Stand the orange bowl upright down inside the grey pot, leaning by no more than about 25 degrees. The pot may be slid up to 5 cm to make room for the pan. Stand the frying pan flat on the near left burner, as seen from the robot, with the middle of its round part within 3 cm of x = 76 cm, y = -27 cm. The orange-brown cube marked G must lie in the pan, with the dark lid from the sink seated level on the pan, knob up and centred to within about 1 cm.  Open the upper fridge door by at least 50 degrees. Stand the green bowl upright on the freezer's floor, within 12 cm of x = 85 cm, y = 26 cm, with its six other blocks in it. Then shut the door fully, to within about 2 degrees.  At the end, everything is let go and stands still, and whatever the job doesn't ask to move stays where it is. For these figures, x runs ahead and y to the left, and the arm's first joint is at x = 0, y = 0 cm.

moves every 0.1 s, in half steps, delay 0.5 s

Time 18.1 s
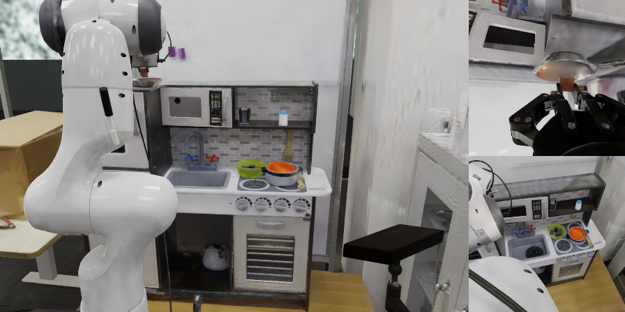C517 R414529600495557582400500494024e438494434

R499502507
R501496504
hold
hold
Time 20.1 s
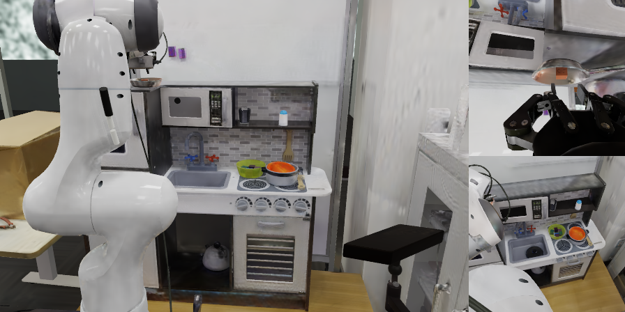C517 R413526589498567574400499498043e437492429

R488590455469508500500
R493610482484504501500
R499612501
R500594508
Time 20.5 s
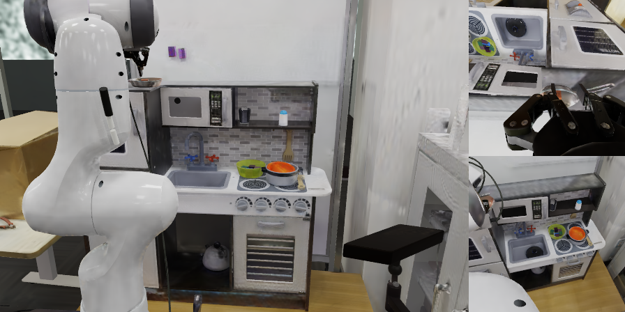C517 R411530571502590545400499506043e436491427

R500558517
R503546517
R503534517
R501532516
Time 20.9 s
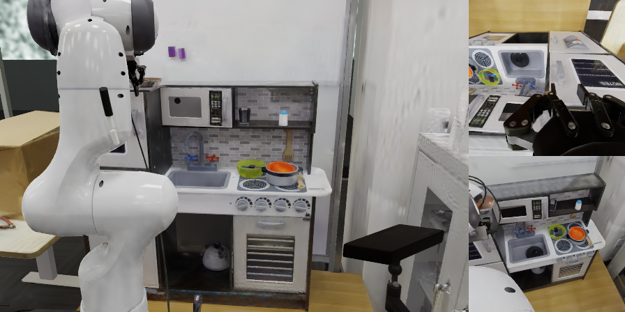C517 R409552566503596529401500510043e435492430

R501518510501500499460
R501506504501500499460
R501496499501500499460
R500498497500500500470
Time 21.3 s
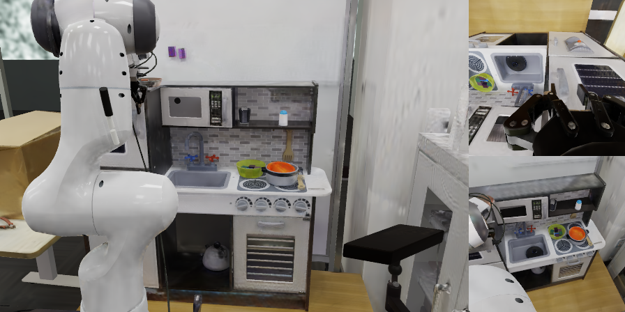C517 R409562569503595530401500510043e435493433

R499500499500500500480
R497500497501500501481
R497500497501500501481
R497500500500500500481
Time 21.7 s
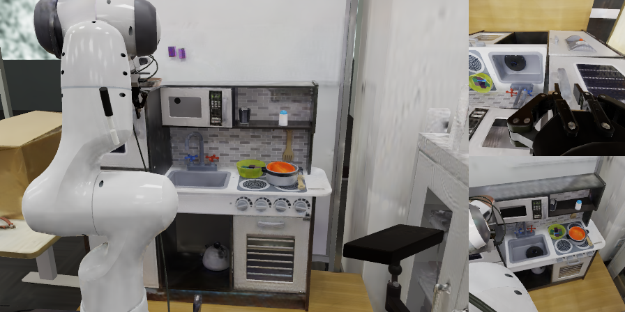C517 R409565570503595530400500510020e435494434

hold
hold
R494500486500508500490
R489500469500514500490
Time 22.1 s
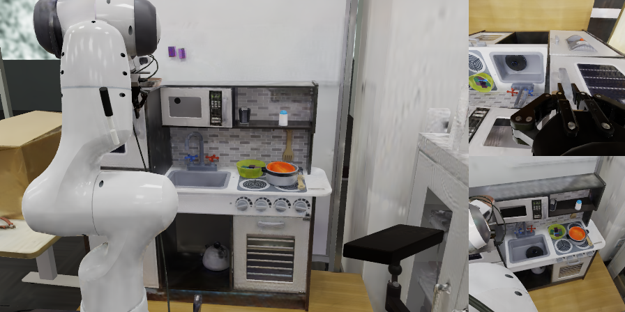C517 R409565570503595531401500510019e435494434

R479500448500524500490
R474500438503528500490
R464500431503534500490
R460500429501536499490
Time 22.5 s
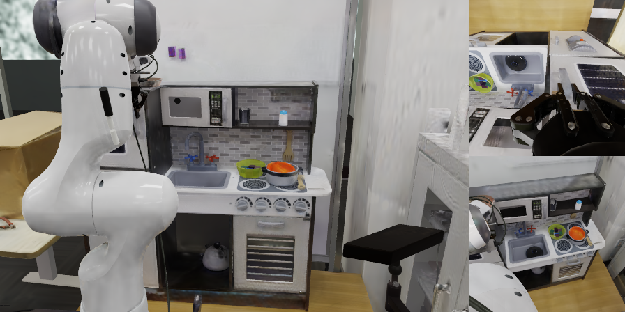C517 R409565570503595530401500512019e435493432

R453500431501536499490
R449498435501536499490
R443498441503536500490
R440498444503538500490
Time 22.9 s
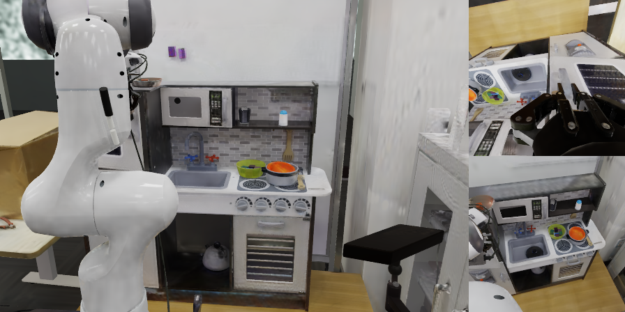C517 R405565557509595529405500532019e434490425

R436498451503536500490
R435498455501536499490
R431498462500536500490
R429498466501538499490
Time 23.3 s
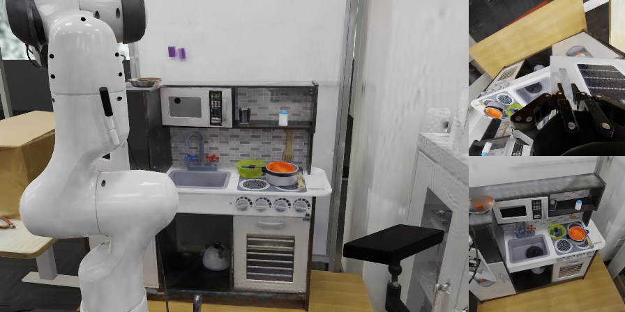C517 R395565543517595524418500557019e432488418

R428498473501538499490
R426498478501538499490
R426498483501536499490
R425498488501538499490
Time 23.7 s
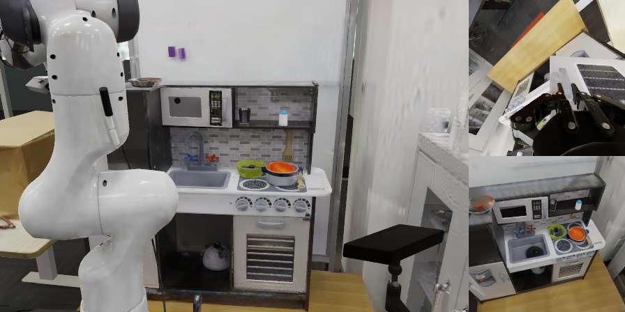C517 R381565531523595519436500577019e429489418

R424498495501538499490
R422498499499538499490
R438498503500530497490
R453498507500522497490
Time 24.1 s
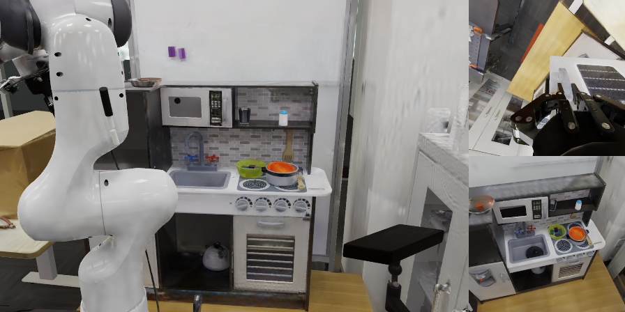C517 R366565524527595512460500592019e423492425

R482500507501510499490
R497500508
R507500507
R507500507
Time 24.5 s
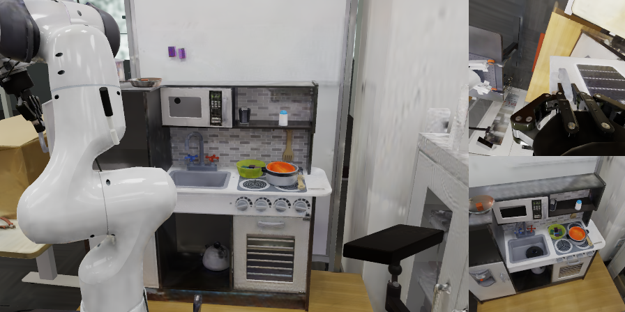C517 R349565522530595504485500599019e415498434

R507500507
R507500507
R504500507
R504500507
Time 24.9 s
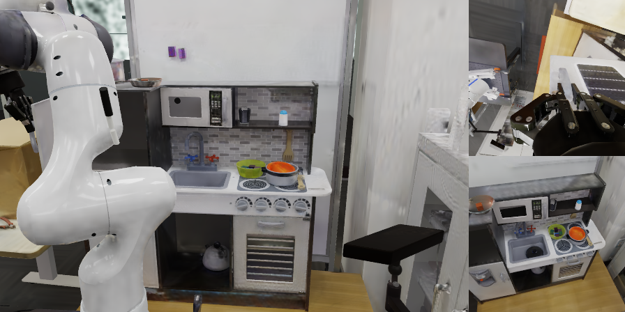C517 R346565522530595503489501599019e411502438

R504500507
R504498507501502501523
R504498507501502501523
R504500507500502500523
R503500500499500499515
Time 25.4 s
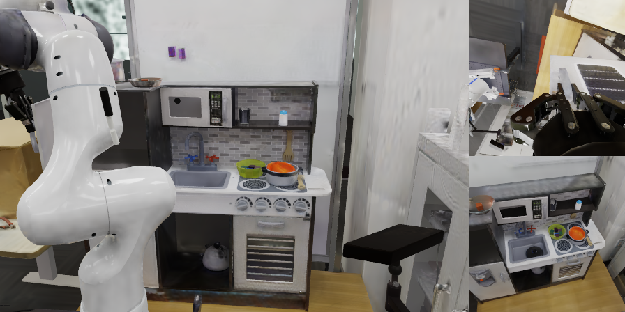C517 R347565522530595503489501599019e411502437

R497480497501498499505
R497458500503494497500
R497420500501490496500
R494396500501486493500
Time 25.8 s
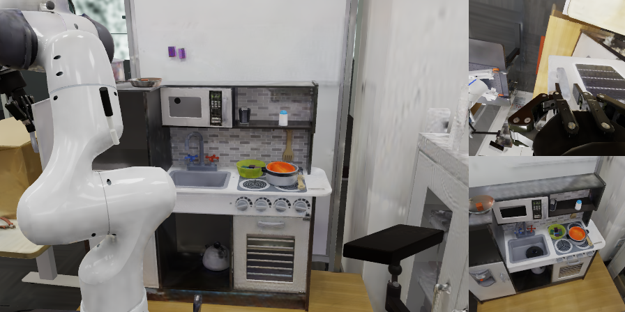C517 R347565523530595503489500599037e411502437

R510382507503480492500
R526384511503474489500
R574432525504468487500
R613476533504466487500
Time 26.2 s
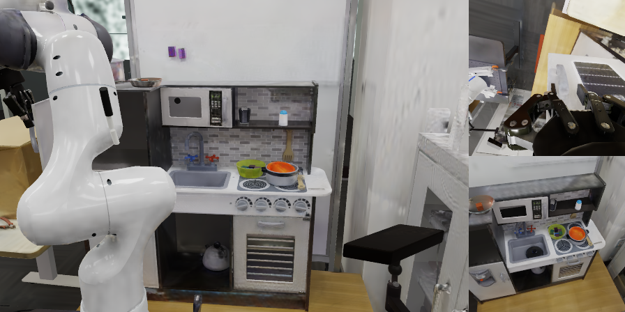C517 R347557523531595506485499599042e410502437

R639514539507464487500
R636512533508464489500
R625516531507464487500
R626526535507464487500
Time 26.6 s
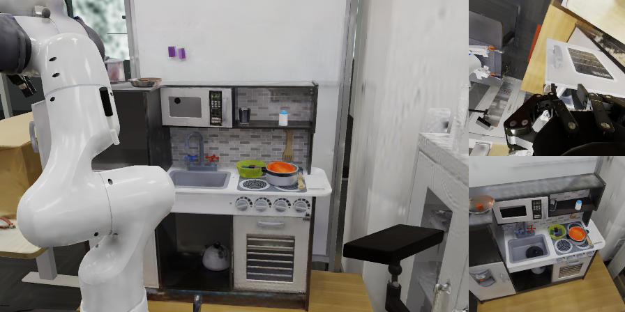C517 R352534525536592515466498594042e411501434

R625538542506464489500
R620542538507464490500
R616550536507464490500
R615558538507462490500
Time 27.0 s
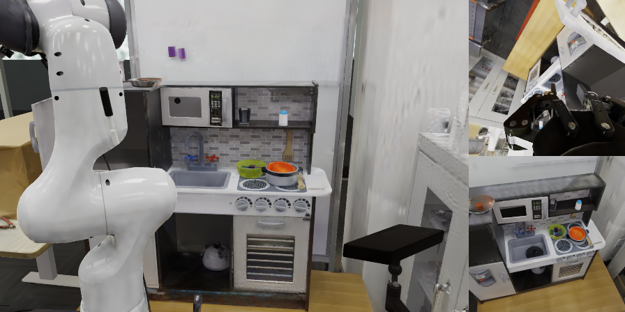C517 R379536533539587529442499582042e425491420

R613562539507464490500
R610562539507464490500
R609560538507464490500
R610560539507464490500
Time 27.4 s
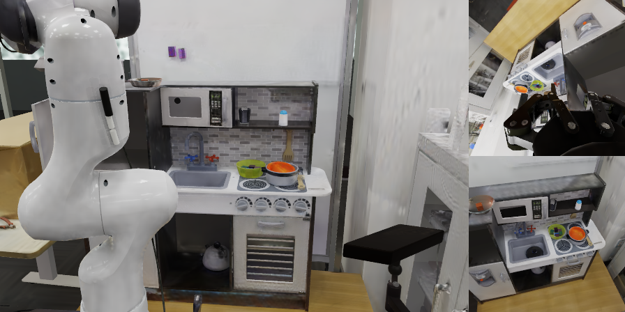C517 R404544541537583542423501564042e434487407

R610560542507466490500
R606562546506466491500
R602566553506470491500
R601566558506474491500
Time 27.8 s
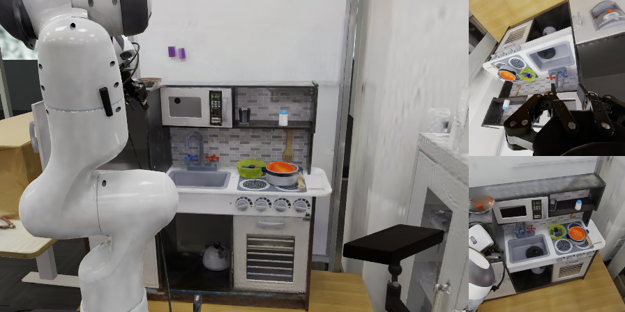C517 R428556550530578555409506541042e439486403

R596566562504478493500
R594564567506480494500
R592564575506484494494
R587568577504488496494
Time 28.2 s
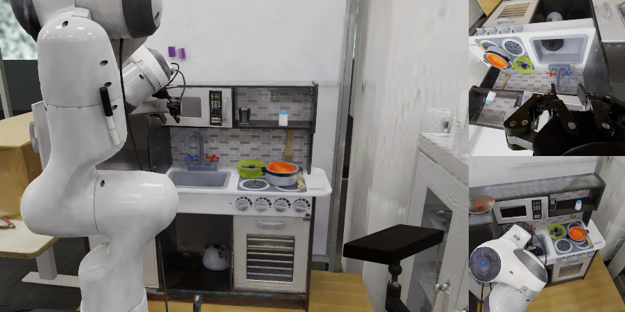C517 R450569558521574564402511519042e443487410

R582566582501490496493
R582564582503492497500
R575562577504494496495
R568558573504492496500
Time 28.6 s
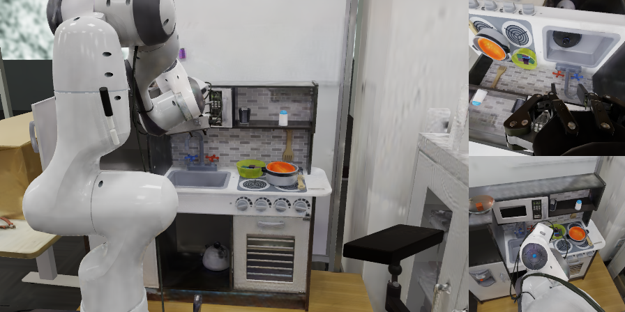C517 R470583571515570569402517505041e447492428

R548540556503494497500
R541524538
R517510514
R499502507
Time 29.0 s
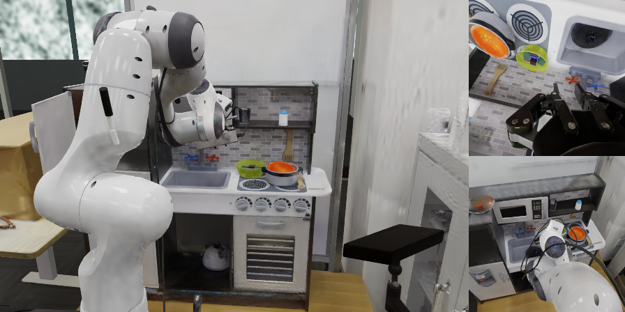C517 R488597586514569571402520500034e458503445

hold
hold
hold
R504512513
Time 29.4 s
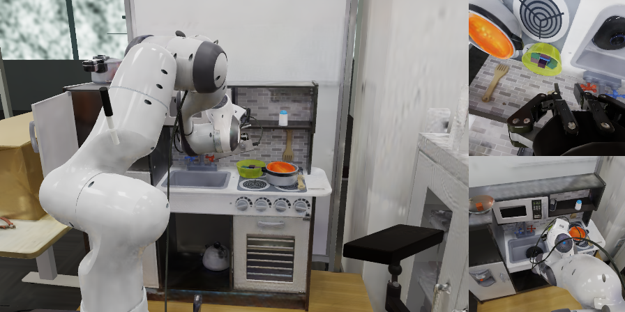C517 R495604594513568573402521497031e466512453

R506524528
R509548557499502499500
R510562575500504497500
R513564572501506499495
R514560559501504499495
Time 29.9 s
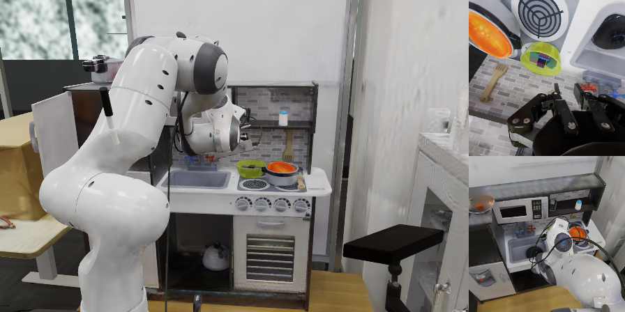C517 R495604595513568572402521497031e467515455

R519544532
R513530521
R503518511
R503516508
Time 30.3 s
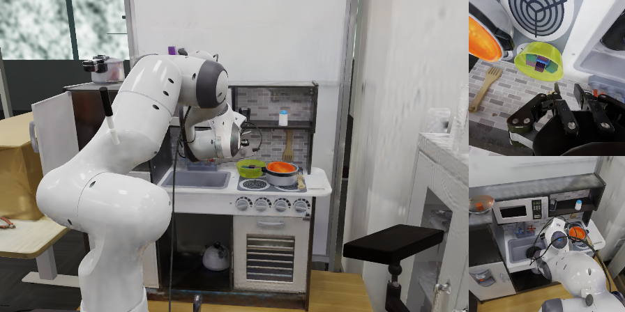C517 R496615607514568572402522499030e466525463

R503510506500500500474
R503504503500500500474
R501500501500500500477
R501500501500500500487
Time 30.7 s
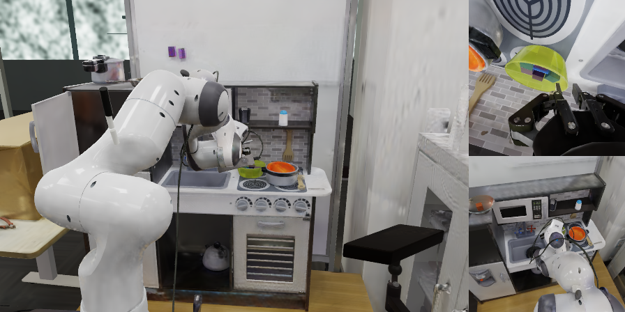C517 R499623612515568572403522500026e467534468

hold
hold
hold
hold
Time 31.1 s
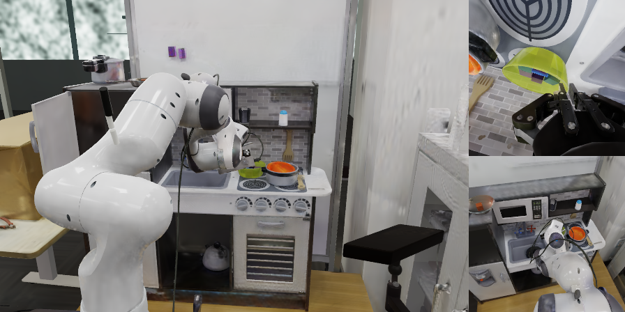C517 R499624612515568572403522500004e467536469

R489486494
R479470490
R457450461
R447442434500498500497
R433450403500494500497
R429456393500492500497
R418468396500490500497
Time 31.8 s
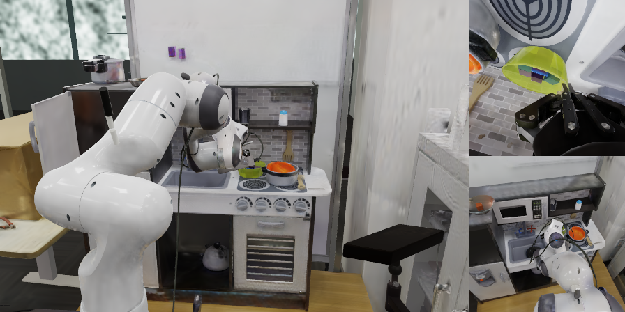C517 R497622612515568572402522499004e465532467

R408472403500488500497
R402476408500486500497
R405476408501486501497
R406476407501486501497
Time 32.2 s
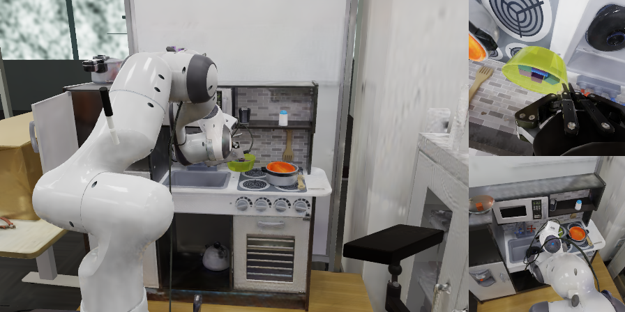C517 R485611596512568572403522495004e459516459

R405478408500486500497
R401478413500484500497
R398478418500484500497
R398484430501484501497
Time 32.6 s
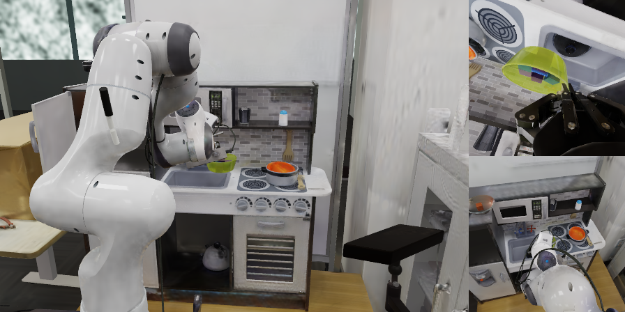C517 R464606578505568573404522486004e451503446

R395488438501484501497
R391490451501484501497
R391492457500482500497
R388492468500482500497
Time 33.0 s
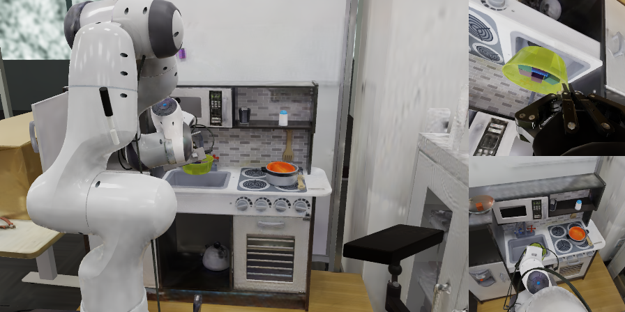C517 R443602561496568573406522474004e444494435

R391496474500482500497
R394498482500482500497
R392498486501482501497
R412498523501488501497
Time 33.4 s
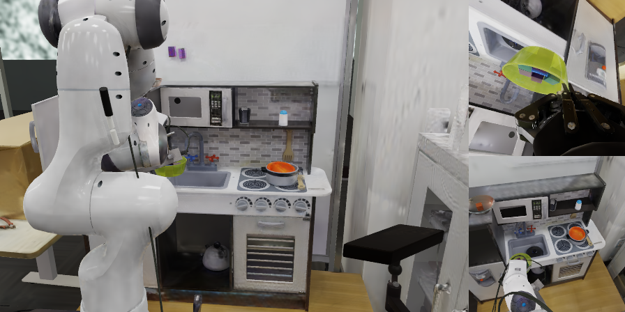C517 R420601550486568572410522462004e439491427

R427500554500494500497
R454500564
R468498550500498500497
R492498520
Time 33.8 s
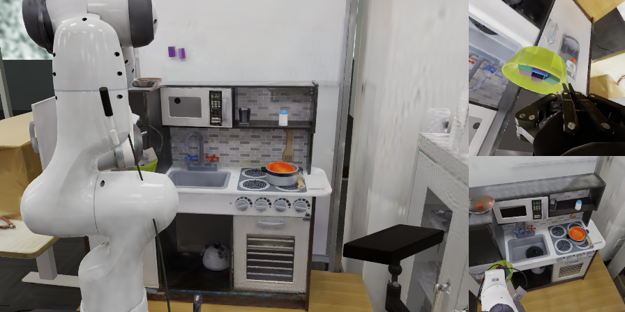C517 R397600546476568569417522450004e434491427

R503500506
hold
R497496497
R501496499
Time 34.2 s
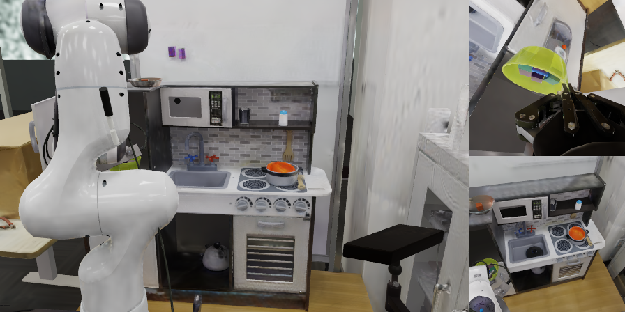C517 R385600556474568568418522447004e430494433

R501496499
hold
hold
hold
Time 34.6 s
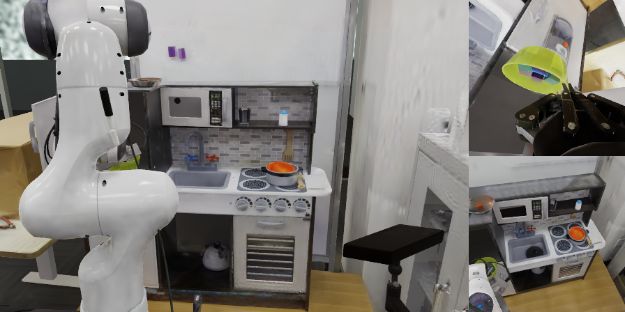C517 R385601557474568568419522446004e430495434

hold
R496500518
R492500537
R485502572
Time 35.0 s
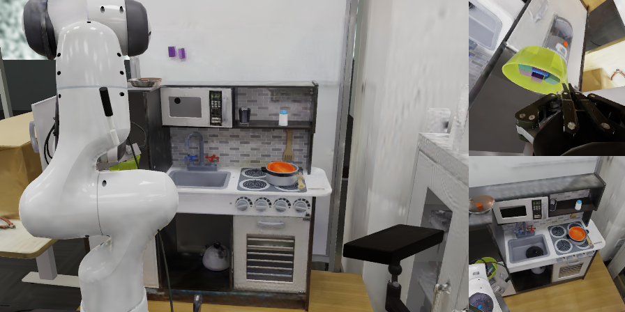C517 R385600557474568568418522447004e430494434

R482504592
R489506602500502500497
R495508599
R499510595500504500497
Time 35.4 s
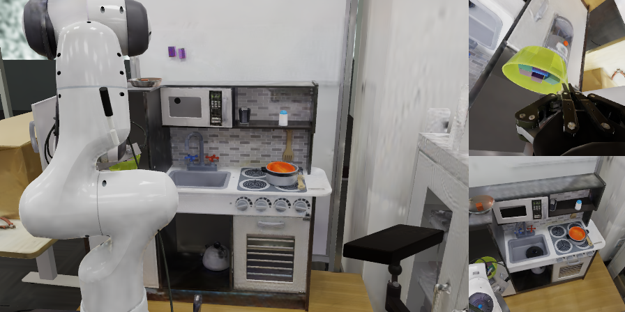C517 R385600559474568569418522447004e430496437

R500510593
R499512581
R499516569500502500497
R499520538
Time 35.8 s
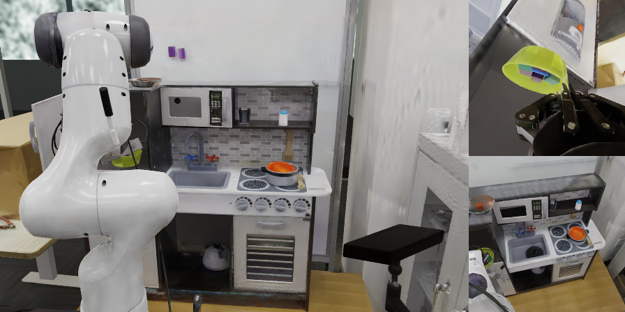C517 R383601578474568569418522448004e429503447

R496524516
R497516500
R500504503
hold
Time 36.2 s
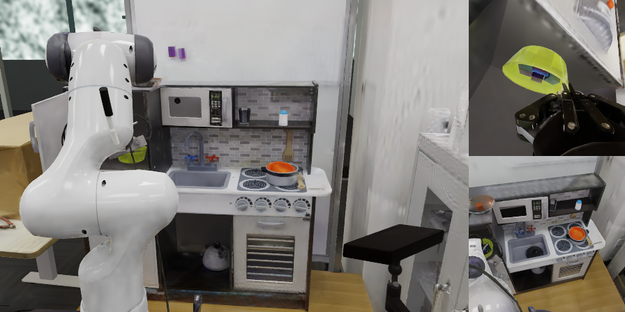C517 R384603594476568569417522449004e428511456

hold
hold
R499502501499500501521
R499502501500500500521
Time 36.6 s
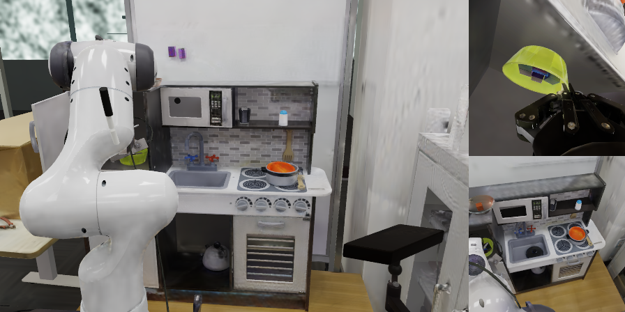C517 R383606596476568570417522450004e427514459

R500502500500500500519
R500502500500500500509
R506486489
R508470477
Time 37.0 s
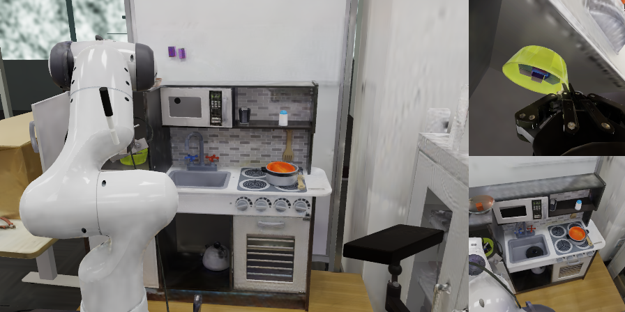C517 R383606596476568570417522450005e427514459

R521450445494506503500
R531440424489514509500
R541436402483524514500
R548436395479530518500
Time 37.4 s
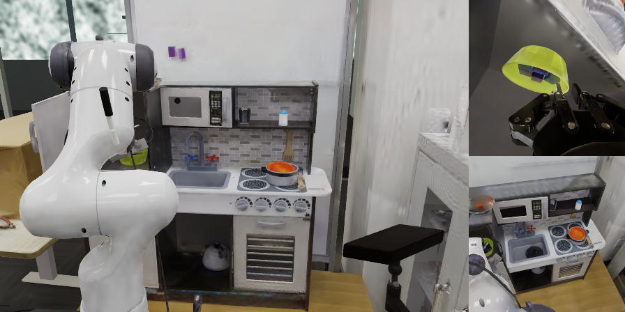C517 R383605596476568570416522450025e427512457

R538422402476534516500
R522404415476534513500
R496386445477530506490
R484386465477528500490
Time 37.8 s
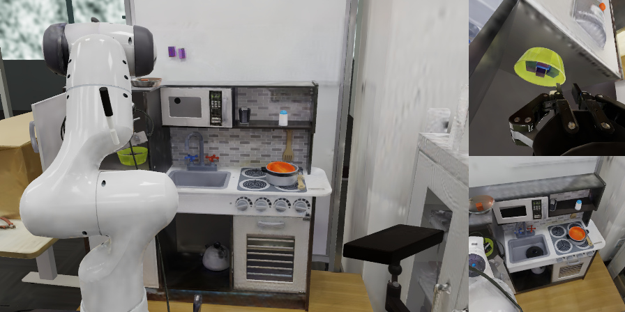C517 R389594583478570568411514457025e430502445

R474384486477528497486
R467382487477526494494
R450390479479526496490
R439398473479530496495
